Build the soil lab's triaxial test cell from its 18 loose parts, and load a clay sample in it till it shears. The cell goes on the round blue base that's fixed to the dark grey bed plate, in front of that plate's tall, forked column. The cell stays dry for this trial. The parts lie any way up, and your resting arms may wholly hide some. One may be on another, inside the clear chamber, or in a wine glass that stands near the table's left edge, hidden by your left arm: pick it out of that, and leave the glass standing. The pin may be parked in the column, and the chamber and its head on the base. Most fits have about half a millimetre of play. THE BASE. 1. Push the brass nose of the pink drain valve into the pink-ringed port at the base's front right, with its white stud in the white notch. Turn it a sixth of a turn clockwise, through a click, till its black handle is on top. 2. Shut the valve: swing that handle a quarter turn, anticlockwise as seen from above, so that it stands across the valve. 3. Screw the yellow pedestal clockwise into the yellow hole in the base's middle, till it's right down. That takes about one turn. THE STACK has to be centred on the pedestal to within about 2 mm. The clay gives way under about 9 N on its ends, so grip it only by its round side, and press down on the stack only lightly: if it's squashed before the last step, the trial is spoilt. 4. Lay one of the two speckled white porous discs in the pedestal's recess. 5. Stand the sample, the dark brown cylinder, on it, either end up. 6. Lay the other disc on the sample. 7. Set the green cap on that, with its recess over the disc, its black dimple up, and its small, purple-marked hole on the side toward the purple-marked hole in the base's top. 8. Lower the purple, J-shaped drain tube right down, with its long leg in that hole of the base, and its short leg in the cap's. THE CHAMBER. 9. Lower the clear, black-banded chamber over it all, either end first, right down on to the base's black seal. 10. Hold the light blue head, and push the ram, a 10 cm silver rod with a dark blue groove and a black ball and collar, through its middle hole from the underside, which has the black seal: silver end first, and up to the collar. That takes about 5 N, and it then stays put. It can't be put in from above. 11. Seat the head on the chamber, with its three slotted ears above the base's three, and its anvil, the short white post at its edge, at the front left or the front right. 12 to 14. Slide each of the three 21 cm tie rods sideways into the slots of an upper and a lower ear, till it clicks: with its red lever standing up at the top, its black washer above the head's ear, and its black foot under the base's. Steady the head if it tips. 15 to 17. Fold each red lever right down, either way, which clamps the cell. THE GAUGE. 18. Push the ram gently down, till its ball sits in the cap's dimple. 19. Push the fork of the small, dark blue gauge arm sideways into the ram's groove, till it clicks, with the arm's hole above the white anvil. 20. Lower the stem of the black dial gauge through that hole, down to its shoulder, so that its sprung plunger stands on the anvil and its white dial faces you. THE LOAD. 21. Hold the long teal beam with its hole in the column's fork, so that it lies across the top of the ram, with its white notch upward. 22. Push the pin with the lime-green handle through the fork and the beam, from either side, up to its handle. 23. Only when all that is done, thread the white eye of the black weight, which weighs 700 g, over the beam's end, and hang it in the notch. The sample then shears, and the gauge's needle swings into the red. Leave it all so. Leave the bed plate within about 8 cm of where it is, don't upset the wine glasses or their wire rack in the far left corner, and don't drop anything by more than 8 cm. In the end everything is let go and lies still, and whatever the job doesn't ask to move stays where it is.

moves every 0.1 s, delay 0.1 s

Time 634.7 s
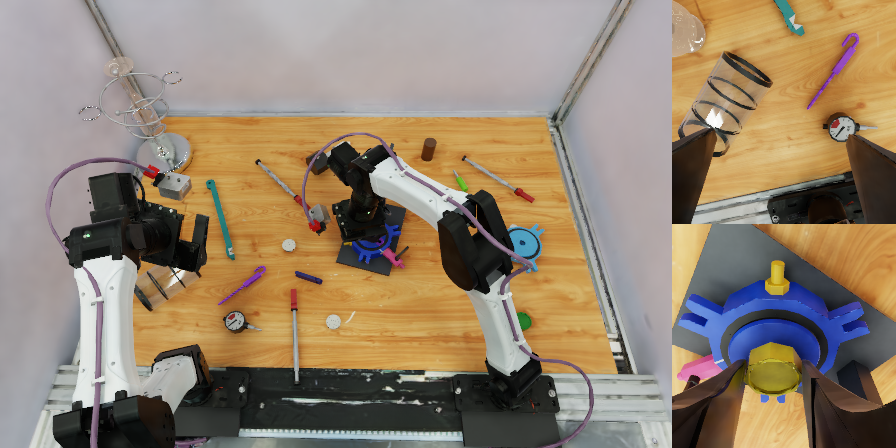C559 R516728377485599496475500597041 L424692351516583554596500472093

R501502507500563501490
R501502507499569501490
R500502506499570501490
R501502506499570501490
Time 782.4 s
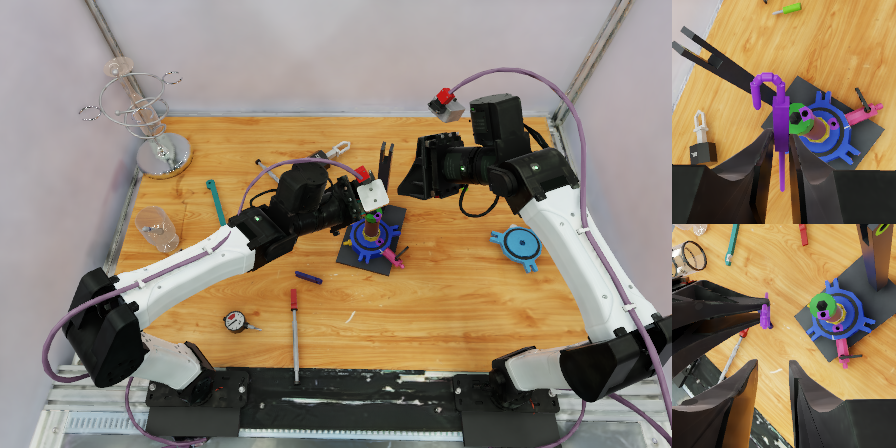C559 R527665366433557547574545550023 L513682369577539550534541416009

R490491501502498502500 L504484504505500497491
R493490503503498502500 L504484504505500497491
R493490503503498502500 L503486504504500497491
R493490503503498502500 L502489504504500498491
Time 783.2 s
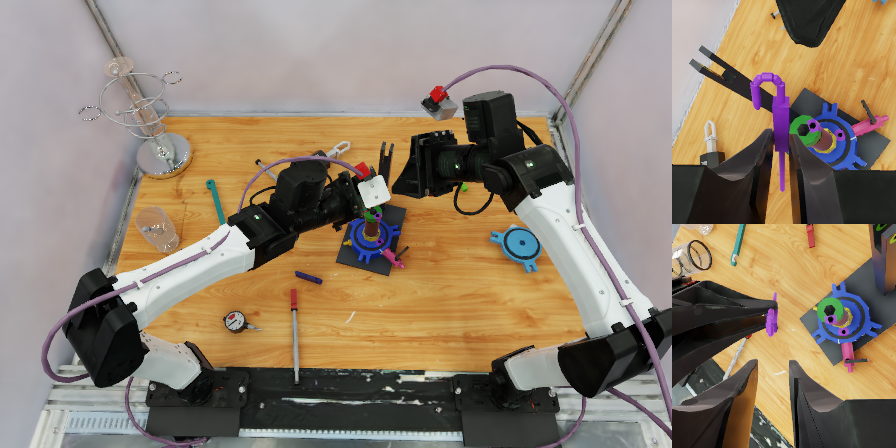C559 R526663366432556547573545552023 L514677370579535551535544417009

R498499500
R498499499
R498499499
hold
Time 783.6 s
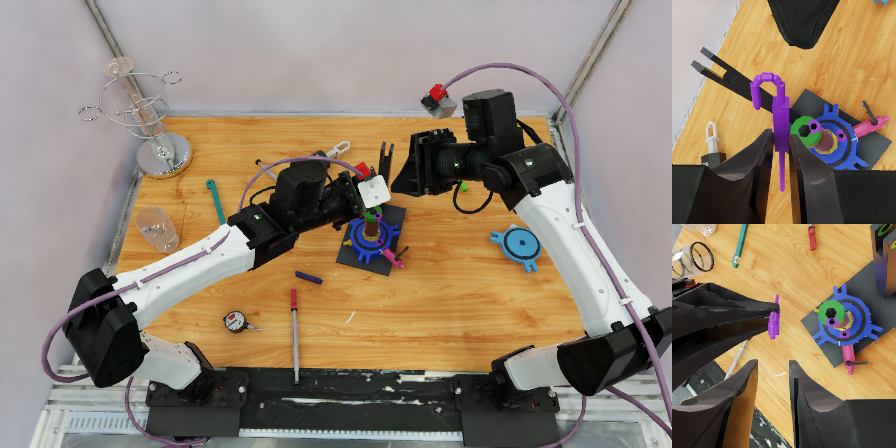C559 R525663366431556546572545553023 L515677370579534551535544417009

hold
hold
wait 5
R495502507502502500500
R489503514504503501500
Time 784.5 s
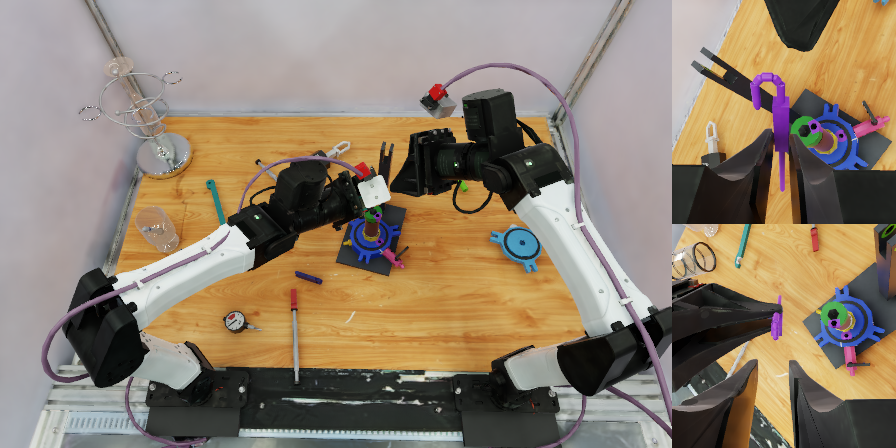C559 R525663366430555546571546553023 L515677370579534551535544417009

R485509517503503500500
R485516518502503499500
R489523514499503497500
R492524509497502496500
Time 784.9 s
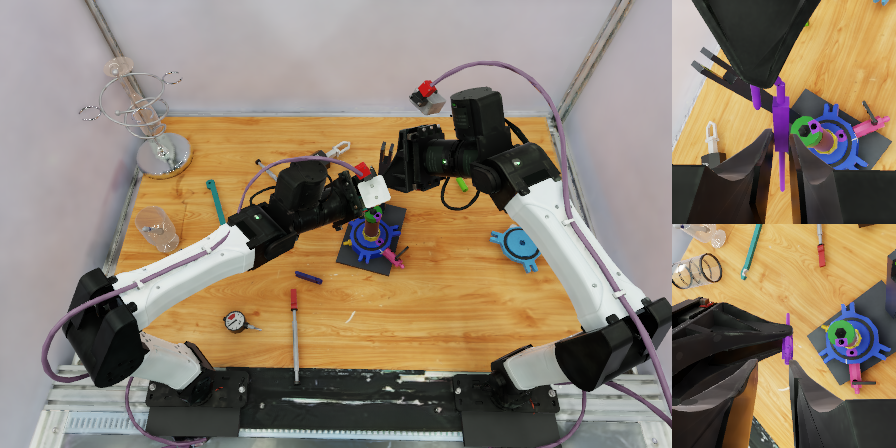C559 R519664369429552547570545555023 L515677370579534551535544417009

R497518506498503497500
R501513505499503497500
R503510504499503497500
R504508503499503497500
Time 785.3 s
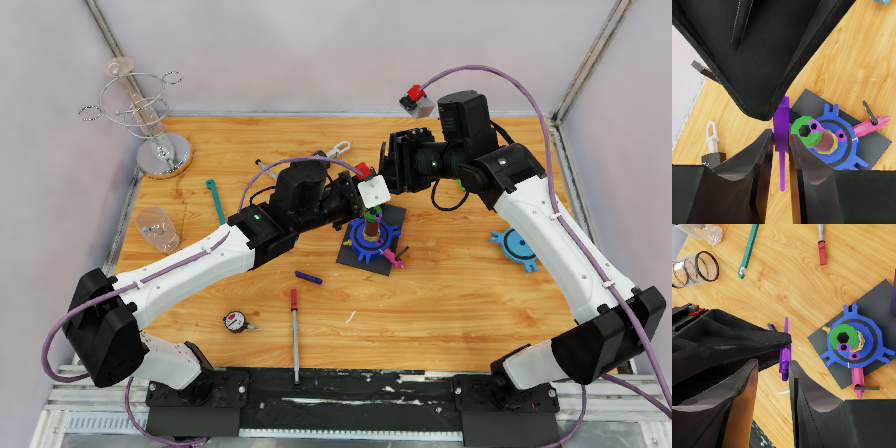C559 R517666370429553546570545555023 L514677370579534551535544417009

R504508503499503497500
R504508503499503497500
R503508502499502498500
R503508501
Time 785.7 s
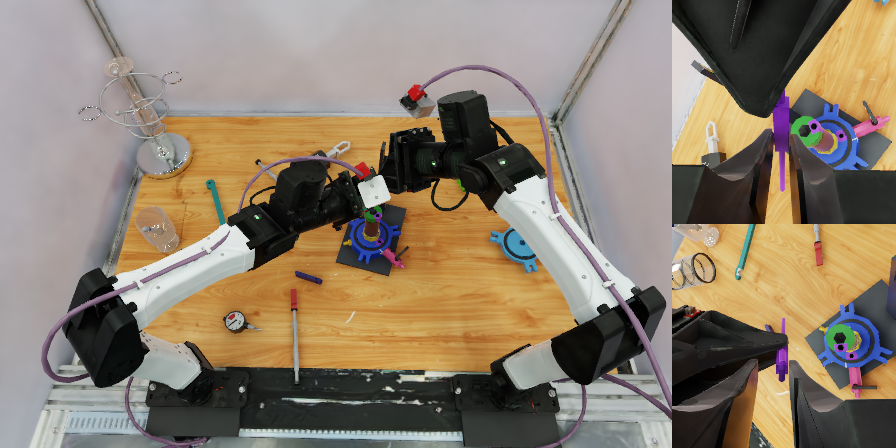C559 R518667371431554548572544554023 L514677370579534551535544417009

R502506500
R501503501
hold
hold
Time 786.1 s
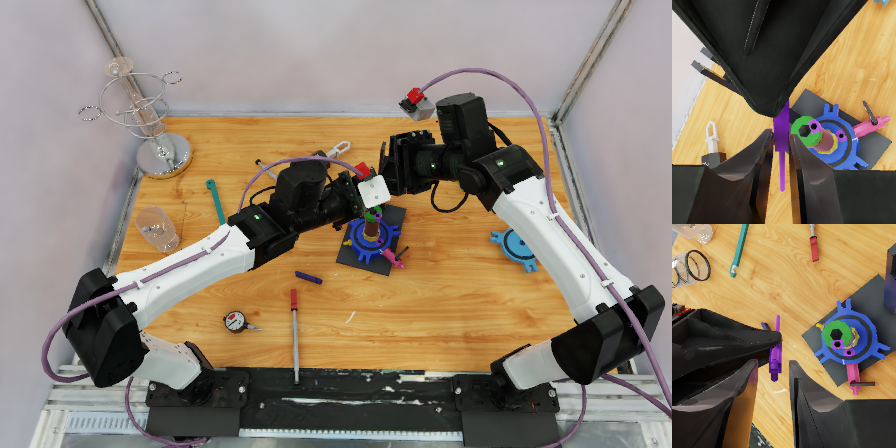C559 R518668371432556547572544553023 L514677370579534551535544417009

R500499501500500500477
R500499500500500500477
R500499500500500500486
hold
